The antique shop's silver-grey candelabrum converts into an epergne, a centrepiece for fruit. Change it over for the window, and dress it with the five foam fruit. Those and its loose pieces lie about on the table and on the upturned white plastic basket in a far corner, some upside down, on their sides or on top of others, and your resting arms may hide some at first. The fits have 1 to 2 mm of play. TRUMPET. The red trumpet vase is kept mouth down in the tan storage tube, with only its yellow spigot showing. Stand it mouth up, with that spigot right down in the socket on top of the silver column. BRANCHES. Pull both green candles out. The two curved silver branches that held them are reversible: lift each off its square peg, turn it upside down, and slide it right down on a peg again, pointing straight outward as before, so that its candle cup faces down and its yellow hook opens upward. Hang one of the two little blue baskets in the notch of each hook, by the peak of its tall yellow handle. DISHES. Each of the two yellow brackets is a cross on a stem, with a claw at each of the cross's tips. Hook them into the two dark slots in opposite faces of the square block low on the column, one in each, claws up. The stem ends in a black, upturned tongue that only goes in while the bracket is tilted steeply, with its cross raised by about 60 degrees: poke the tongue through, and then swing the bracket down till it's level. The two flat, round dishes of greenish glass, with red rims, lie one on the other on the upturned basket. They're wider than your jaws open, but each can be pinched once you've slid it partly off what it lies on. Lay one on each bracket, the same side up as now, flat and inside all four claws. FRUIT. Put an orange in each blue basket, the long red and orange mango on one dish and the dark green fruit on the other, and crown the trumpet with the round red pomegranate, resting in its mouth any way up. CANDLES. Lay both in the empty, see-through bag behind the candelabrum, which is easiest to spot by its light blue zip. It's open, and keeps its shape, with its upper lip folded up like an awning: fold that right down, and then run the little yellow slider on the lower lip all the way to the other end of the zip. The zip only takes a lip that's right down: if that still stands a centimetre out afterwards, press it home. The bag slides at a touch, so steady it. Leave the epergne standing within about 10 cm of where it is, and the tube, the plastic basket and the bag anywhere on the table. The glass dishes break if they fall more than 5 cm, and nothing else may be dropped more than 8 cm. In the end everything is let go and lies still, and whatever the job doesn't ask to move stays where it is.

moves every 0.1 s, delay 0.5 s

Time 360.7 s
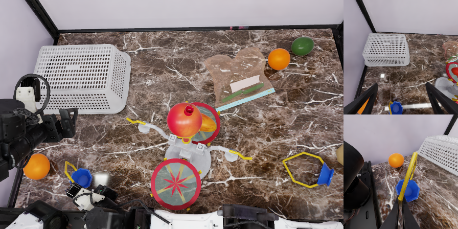C566 R418698281421534551554499584006 L416649321508565576599487501094

L457543469483448491500
L459541467484449491500
L462542466483451491500
L466542464483452490500
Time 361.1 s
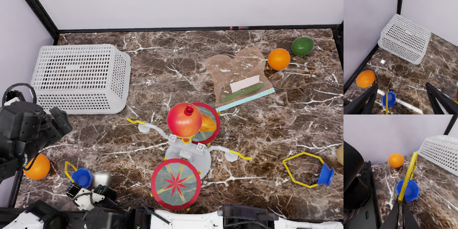C566 R418698281421534551554499584006 L407658317485576564586479546094

L470542463482453489500
L473541463482454488500
L475544463482458489500
L477547464483463489500
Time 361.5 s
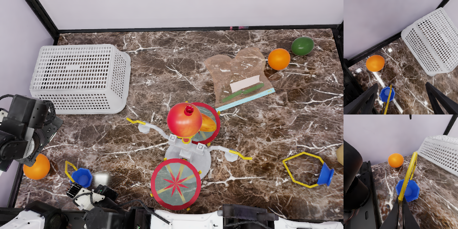C566 R419698281421534552555499584006 L396668313468586540552480583094

L486543469487476492500
L493536478492486495500
R500489499 L500523486495494497500
R500477499 L501514489496497498500
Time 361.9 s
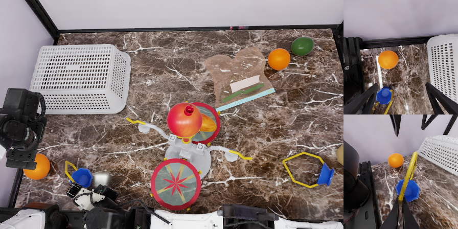C566 R419698281421534552555499584006 L385678309464592514506488599094

R500467500 L502509489496498498500
R500457500 L502508486494498499500
R501449505499499503495 L502508484494498499500
R502441511499498506495 L502508483493498499500
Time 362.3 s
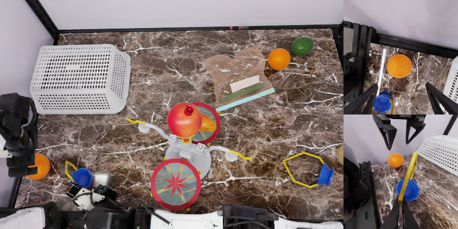C566 R419698281421534552555499584006 L379689303469595496481498598094

R505422521498497510495 L502507485494498499500
R507402530498495514495 L501503489495498499500
R511389535499494517495 L501501491496499499500
R515387534499493517495 L501501493497499499500
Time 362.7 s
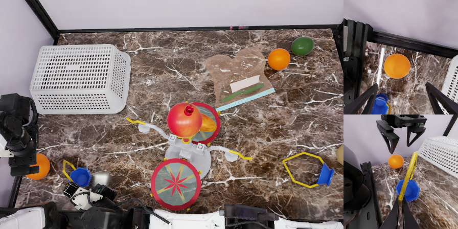C566 R418695281422535552555498584006 L379690304470595498480496598094

R519394529500492516495 L501500496
R520402522501490515495 L501500498
R524409517503489514495
R527410515504489514495
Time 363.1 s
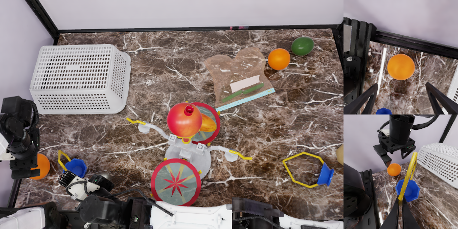C566 R419681288420531551554503584006 L379692302470595494479499598094

R533408515506489514495
R537403515507489515495
R543403515508488515495
R546404514509488516495
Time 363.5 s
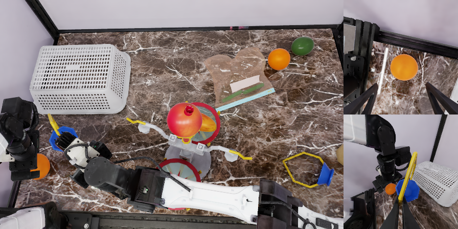C566 R423653301415518550552512584006 L380692300471595492478502598094

R551409512511488515495
R553413510512487514495
R557418505514487512495
R560419501515487512495
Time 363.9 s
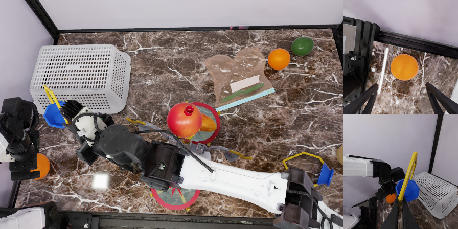C566 R432631309411507546546516587006 L380692300471595492478502598094

R557447505514486507495
R551472510513485502495
R530515515508485495495
R509548517503486489495
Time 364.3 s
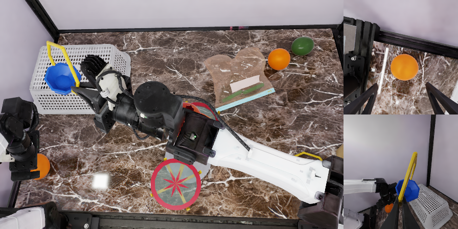C566 R446608318409493541539515591006 L380692300471595492478502598094

R496571513498487486495
R492580511496487485495
R493589512494488484495
R498592516493489485495
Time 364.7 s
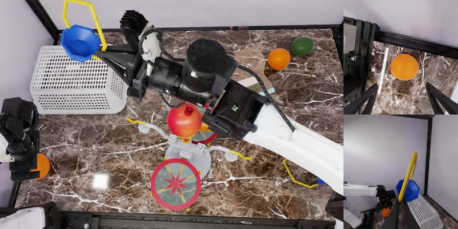C566 R463593326407483533532509594006 L380692300471595492478502598094

R506590518492490486495
R510586516492490487495
R513583511491489489495
R516582506491489490495
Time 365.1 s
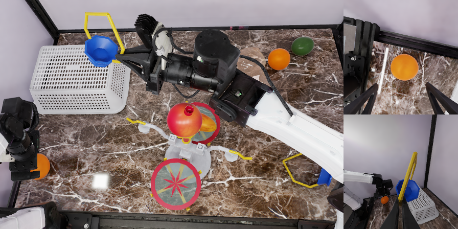C566 R464611333404496526526510596006 L380692300471595492478502598094

R516571501491489492495
R515558497493490494495
R509532493496491497495
R504514489499492500495
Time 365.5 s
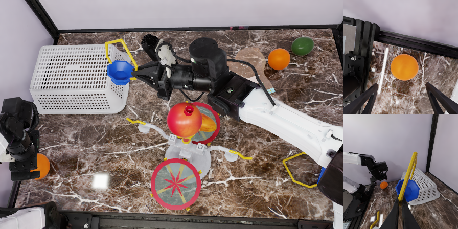C566 R467639342403514522524519595006 L380692300471595492478502598094

R501504488501492501495
R501503488501493501495
R501504489501493501495
R501503490501494501495
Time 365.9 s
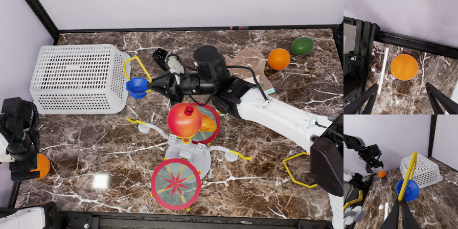C566 R472660346405526516523528593006 L380692300471595492478502598094

R501504491501495501495
R502504494500497500495
R501501497
R501497499
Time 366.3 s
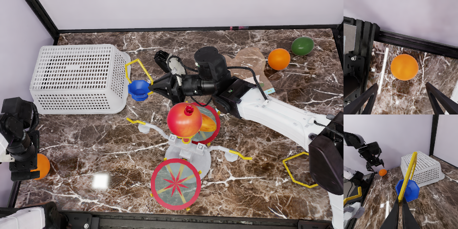C566 R472661345404526514521528594006 L380692300471595492478502598094

R501497501
R501497501
R501497501
R501497501
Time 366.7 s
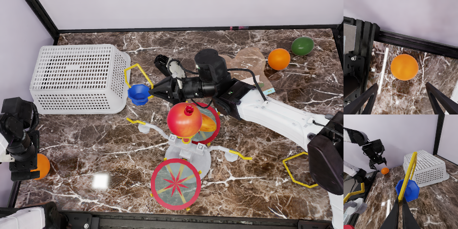C566 R472663343404526509517528594006 L380692300471595492478502598094

R501497501
R501497501
R501497501
R501497501
R500497501
R500498501
R500497500
R500497500
R500498500
R500498501
R500498500
R500498501 L498503501
R500498501 L497506502
R500498500 L494513503
L492519502
L490527499
R500498500 L491533496498503500500
R500498500 L492533496498503500500
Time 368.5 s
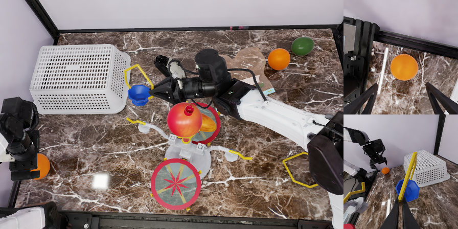C566 R473663343404526509516528595006 L379692300471595492478502598094

R500498500 L492531497499504500500
R500498500 L493524498500503500500
L495519498500503500500
L498512498500503500500
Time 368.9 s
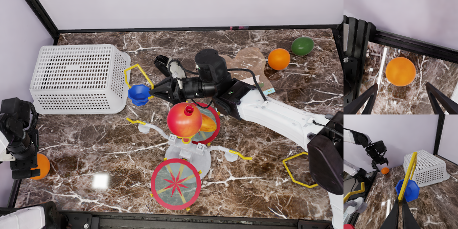C566 R473663343404526509516528595006 L377696302471595492476500597094

L500509497499503500500
L501507495498503500500
L501507493497502500500
L502507492497502500500
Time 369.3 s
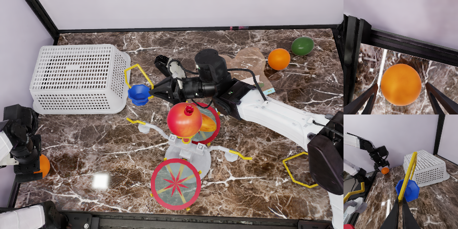C566 R473663343404526509517528595006 L374704301471595492476501597094

L502507492497502500500
L501505493497502500500
L500502496
L500501499
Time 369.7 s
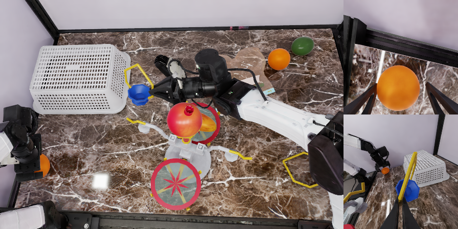C566 R473663343404526509516528595006 L374705303471595494477499597094

L500501499499500500460
L500500499499500500460
L499500499500500500468
L499499500500500500475
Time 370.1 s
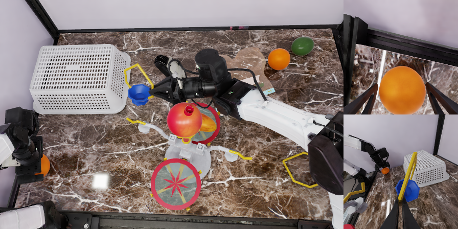C566 R473663343404526509516528595006 L374706301471595493478501598094

L500499500500500500475
L500499500500500500475
hold
hold
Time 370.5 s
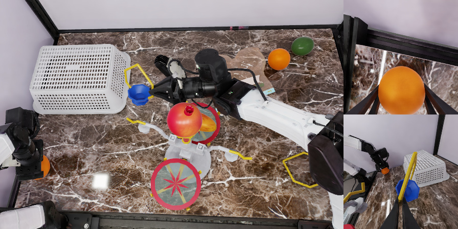C566 R473663343404526509516528595006 L374707301471595492478502598074

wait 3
L500488500
L500477500
L500466500
L499458502
L505467510503506499490
L512478516503512497490
L525484532507524494490
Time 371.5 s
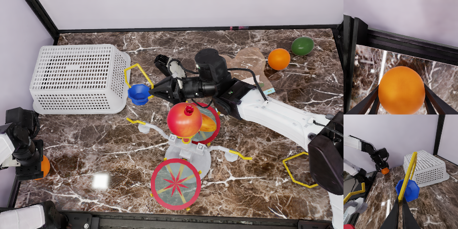C566 R473663343404526509516528595006 L374706300471595491479502598074

L537483548511534491490
L547479559515541490490
L552476565518544489490
L557473563520545490490
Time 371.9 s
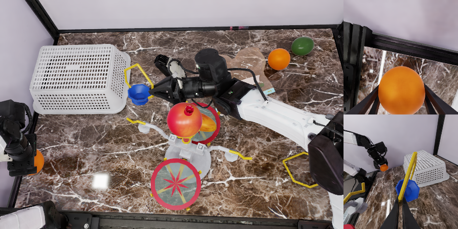C566 R473663343404526509516528595006 L374697303471595495480500598074

L561470561520546490490
L565467556521546491490
L569464553522547491490
L572461548523547491490
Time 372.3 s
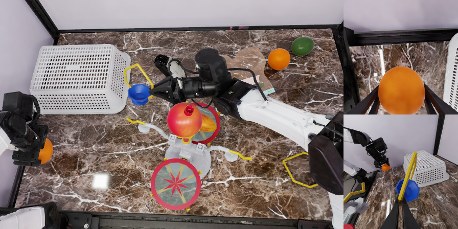C566 R473663343404526509516528595006 L384693312477597508511495599074

L575458543523547492490
L577453538525546492490
L580450533526546492490
L581447525527546492490
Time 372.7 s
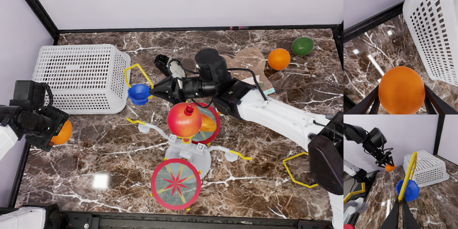C566 R473663343404526509516528595006 L400687325494596528550479584074

L582445520528546491490
L582442513529546491490
L583439507530546491490
L573443503527540491490
